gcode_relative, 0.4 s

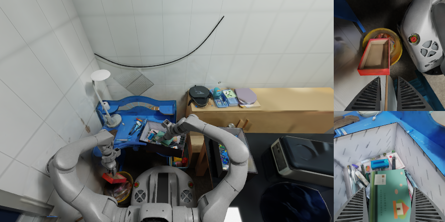R 542 -4 88, 31 43 -85, 78 -63 -3, 103. L 306 388 -55, -23 13 -97, -50 -86 1, 38. Camera -73 -59 1041, 69 2 -73, 0 -100 -2

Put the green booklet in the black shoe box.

T1 G91 G1 X-0.1 Y-0.1 Z-0.3 A0.0 B0.0 C0.0 S106.3
T2 G91 G1 X0.0 Y0.0 Z-0.7 A0.0 B0.0 C0.0 S59.9
